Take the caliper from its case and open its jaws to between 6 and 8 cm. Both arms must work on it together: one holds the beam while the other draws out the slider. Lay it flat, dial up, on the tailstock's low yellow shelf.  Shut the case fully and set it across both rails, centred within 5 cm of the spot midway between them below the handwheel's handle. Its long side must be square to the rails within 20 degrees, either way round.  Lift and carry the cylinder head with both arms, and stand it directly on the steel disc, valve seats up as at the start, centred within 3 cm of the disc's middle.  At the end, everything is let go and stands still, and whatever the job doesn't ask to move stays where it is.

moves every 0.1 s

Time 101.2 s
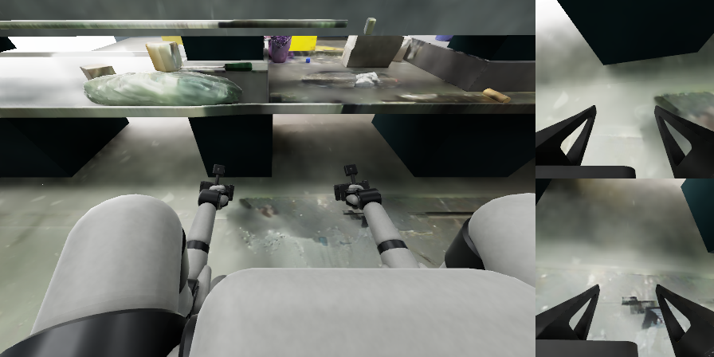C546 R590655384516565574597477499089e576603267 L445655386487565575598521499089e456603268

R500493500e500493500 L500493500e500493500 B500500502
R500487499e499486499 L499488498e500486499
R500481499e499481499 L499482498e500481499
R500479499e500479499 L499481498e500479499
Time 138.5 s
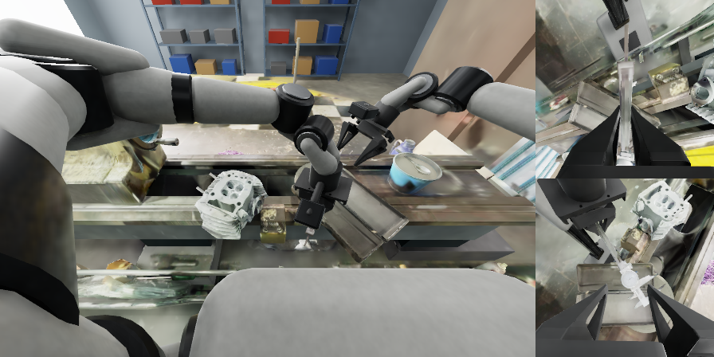C546 R550576341447579470449498586062e616533273 L529591309507599492413510548014e445518297

R493499495499494499500 L489491499501505498490
R494499496499495500500e495493505 L492492498501504498490
R495499496499495499500e495491505 L491491496501506498490
R493496498500495500500 L491490495501507498490
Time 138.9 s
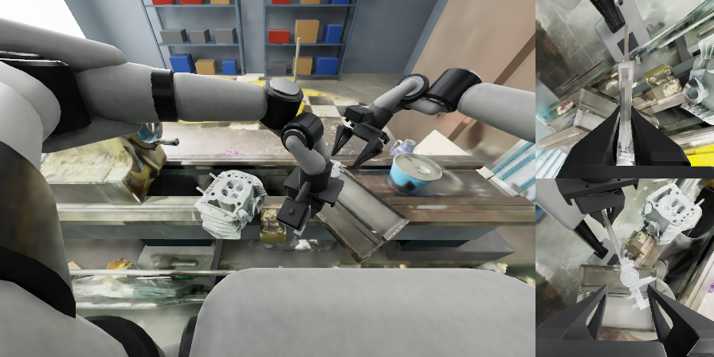C546 R548577339450579465443500582062e615532275 L524589307507599492417511555014e441516294

R494494499500495500500 L493492498501505498490
R496498498499496500500 L495492498501504498490
R497499498499497500500e496491503 L496493498501503498490
R496499498500497500500e495488503 L496493498501503498490
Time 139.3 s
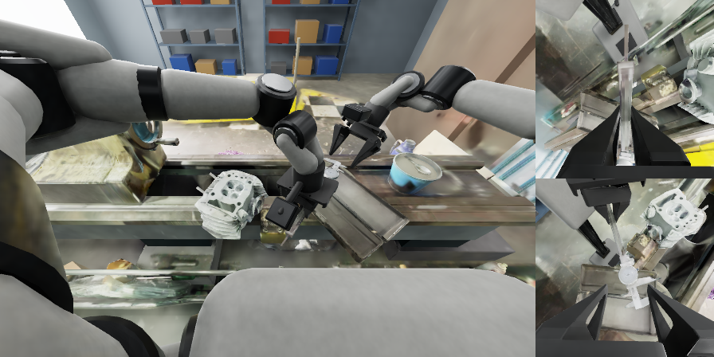C546 R547576339452579462439501580062e613531276 L521588306508599492419511558014e439516292

R496496499500497500500 L496493498500504498490
R494495500 L496493498500504498490
R496497499 L499495499
R498499499 L501496499
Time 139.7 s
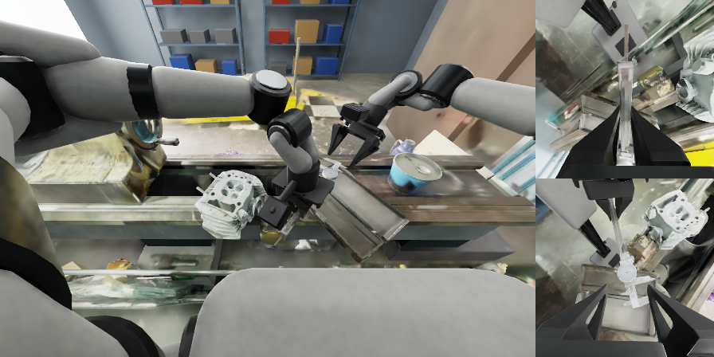C546 R546576338453579461438501578062e613529277 L518587306508599492422511561014e437515291

R498498499e497493501 L503496499
R498499499e497493501 L502496499
R498497501 L502496500
R498498502 L502497500
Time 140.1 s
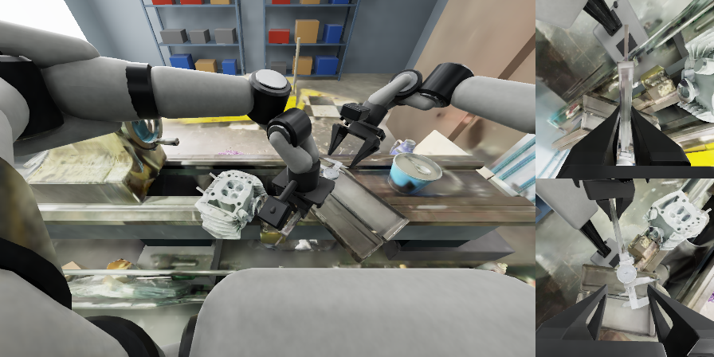C546 R546575338453579461437501578062e612528277 L519587305509599492422512562014e437515290

L501498501
L501498500
hold
hold
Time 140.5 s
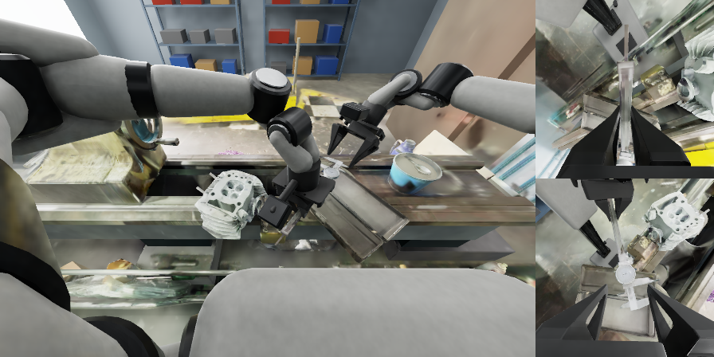C546 R545575338453579461437501578062e612528277 L519587306509599492422512562014e437515290

hold
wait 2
R495507496
R491514493
R491516491
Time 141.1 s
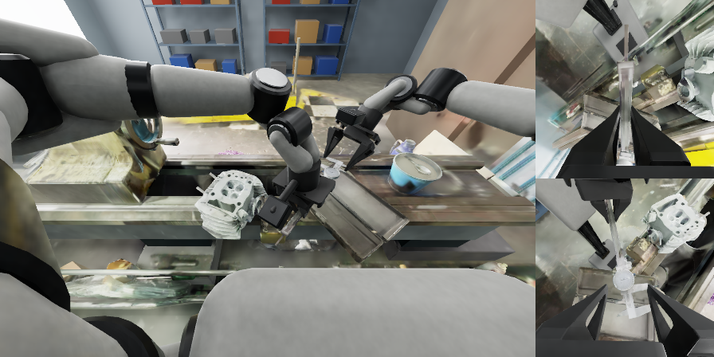C546 R543578337452578461437500578062e612528277 L519587305509599492422512562014e437515290

R497511496
R498510497500501499492e498494500
R497510496500501499492e498492500
R497507497
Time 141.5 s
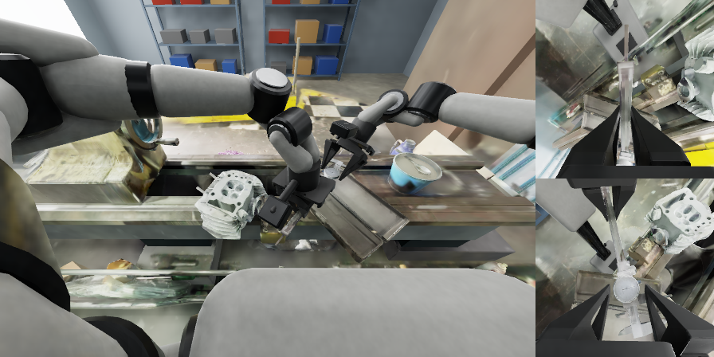C546 R541583334452578460438502578054e612528277 L519587305509599492422512562014e437515290

R497502501
R497504499
R497506498
R497508496
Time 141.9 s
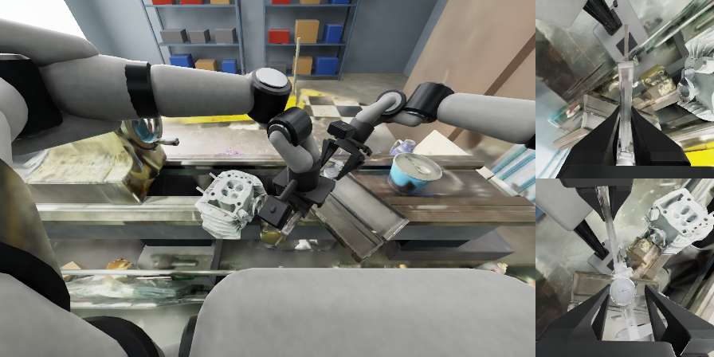C546 R539584334451578461438500578054e611528277 L519587305509599492422512562014e437515290

R498506497e498494500
R500504498500501499476e498494500
R501501500500501499476
R501499502501501499487
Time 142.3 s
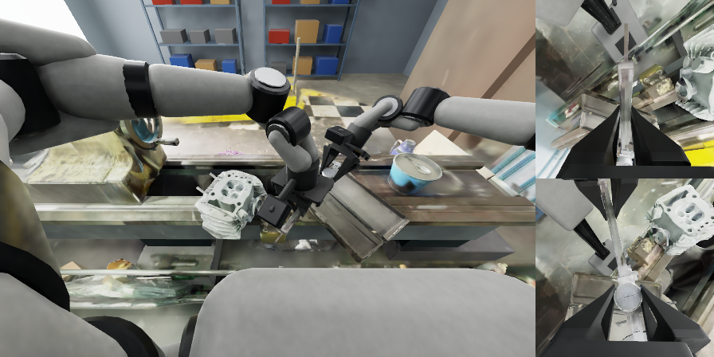C546 R539586333452578461438501578038e611527277 L518587306509599493422511561014e437515290

R501499502501501499492
R501499502500501499492
R500499501500501500492
hold
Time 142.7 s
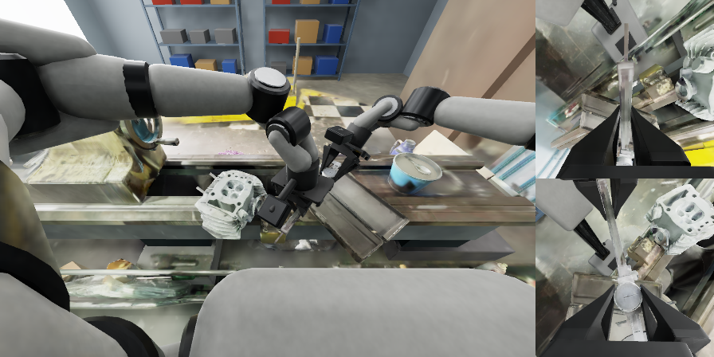C546 R539586333452579461438501579038e611527277 L518587306509599493422511561014e437515290

R501499502
hold
R500498501
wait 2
R495499495
R490499489
R486499484
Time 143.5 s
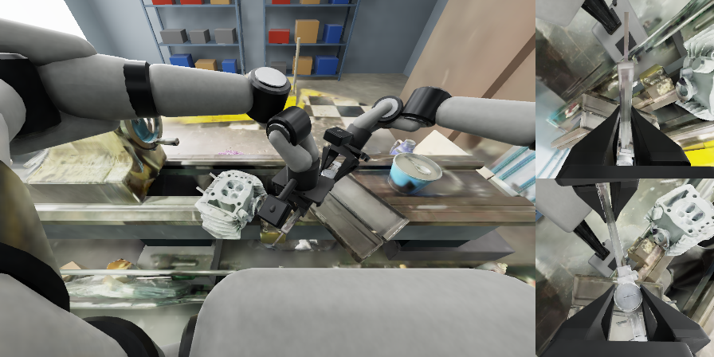C546 R537586331452579462439501579038e611526276 L519587306509599493422511561014e437514290

R486498484
R487499484
R487499484
R491498490500499500518
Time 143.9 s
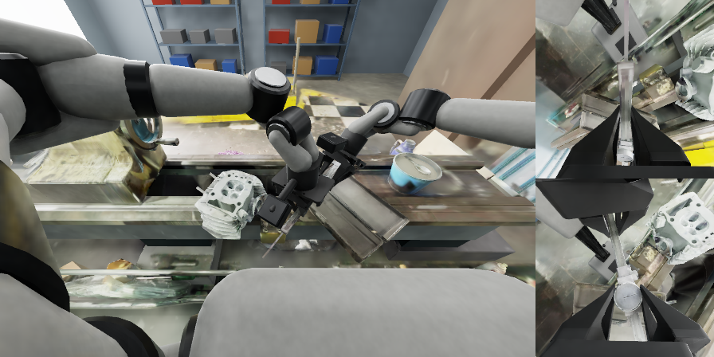C546 R533586325452579462439501579040e612524274 L519587306509599493422511561014e437515290

R495499496500499500518
R498500497499499500513
R499500496 L497500503
R499501496 L497500503
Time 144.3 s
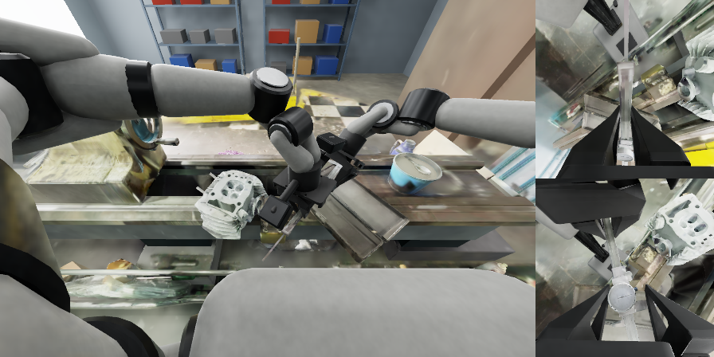C546 R532585325452579463439501579055e612524274 L519586305509599492423512562014e437515290

R499500496 L498500503
R499500497 L499500502
R507492504 L499500502
R514485512
R519481517
R518481517
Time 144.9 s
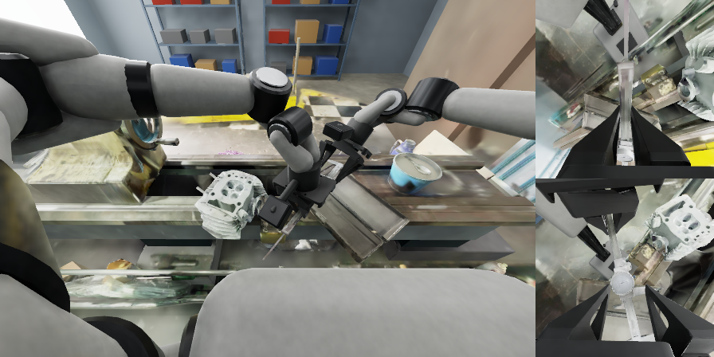C546 R537580330452579462439501579055e611523275 L519586305509599492422512562014e437515290

R518481516
R518482515
R511490508e497493501
R504497502e497493500
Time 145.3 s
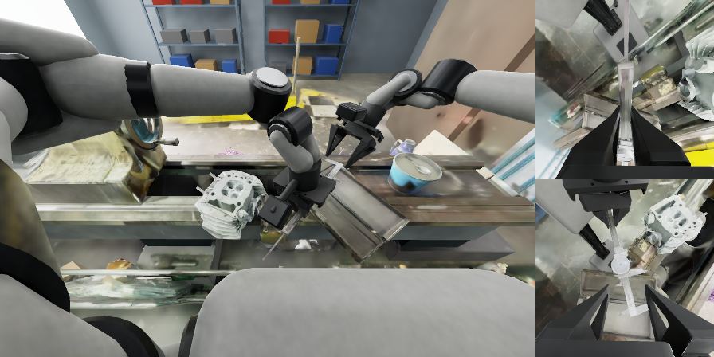C546 R543574335452579462439501579055e611521275 L519586305509599492422512562014e437515290

hold
hold
hold
hold
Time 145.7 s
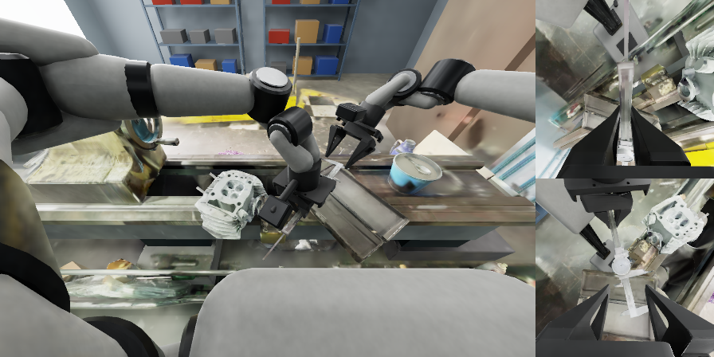C546 R542574335452579462439501579055e610521276 L519586305509599492422512562014e437515291

B505500500
B509500500
B514500500
B516501500
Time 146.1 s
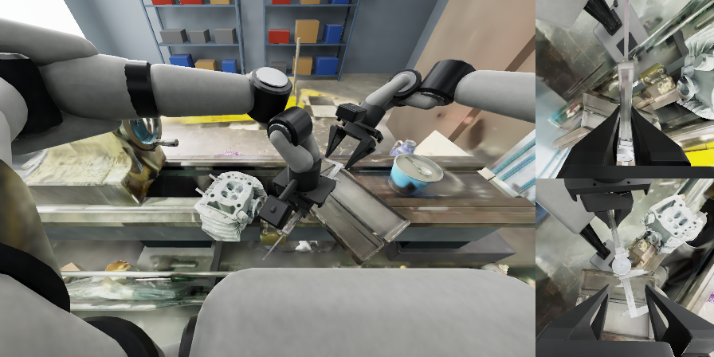C546 R544572336452579462439501579055e612519276 L520584306509599492423512562014e438513292

B517501500
B518501500
B518501500
B513501500
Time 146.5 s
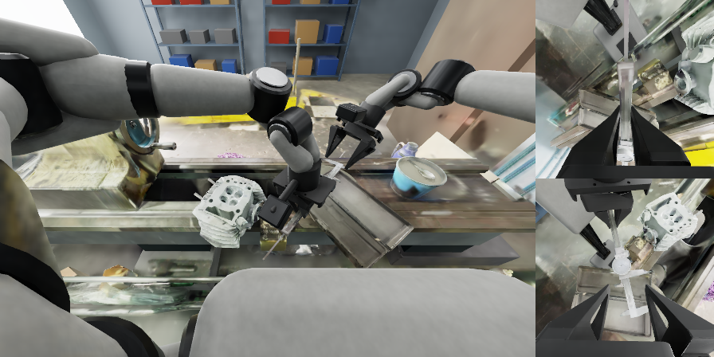C546 R540574336452579461438501578055e609520277 L517586306509599492422512562014e435514291

B508501500
hold
hold
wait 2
L492490507497497503490
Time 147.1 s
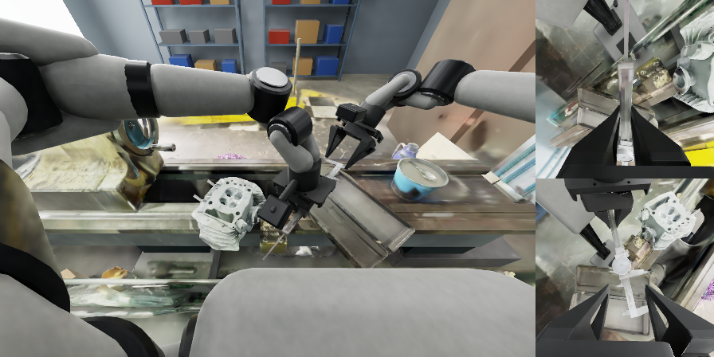C546 R542572336452579462439501579055e610519276 L518584306509599491422513562014e436512291

L483480514495494505490
L478474522495492507490
L485482515497495505490
L485482514498493506490
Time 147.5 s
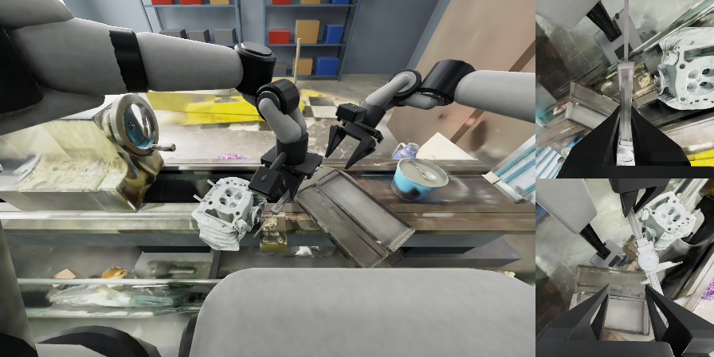C546 R542572336452579462439501579055e609519276 L511577313503599484415511552014e438505289

L482478511497490508490
Re497492500 L484478515499491507490
Re496491500 L485482511501489507490
R499497503 L484485505501485509490
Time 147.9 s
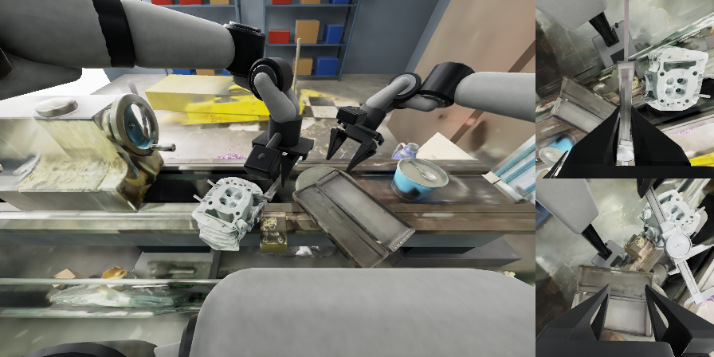C546 R542573335453579461439502579055e609517276 L505570316495598481408503539014e441498285

R496501497505495500500 L484488502504482509490
R495509489507490498500 L485490501506482508490
R496512485508488497500 L485496493505482508490e500478473
R498514486508488497500 L486500489504482507490e501480472
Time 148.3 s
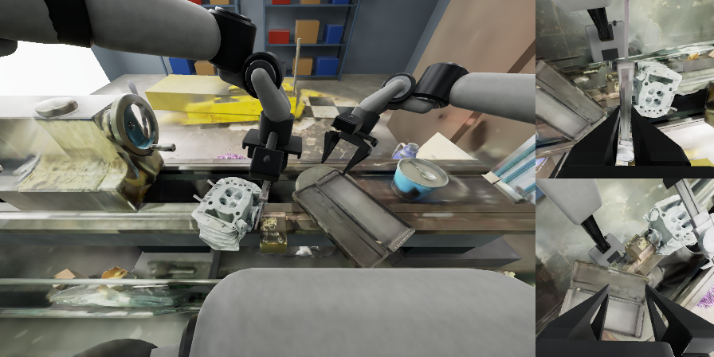C546 R539575332459583463428495569055e609517276 L498569315487598485402489514014e440491276

R500512488508488497500 L487500489505482506490
R501512488508489497500 L487502489505482505490
R501512487508489498495e498491496 L482507487504482505490
R502512488507488498495e498491496 L479508486503481504490
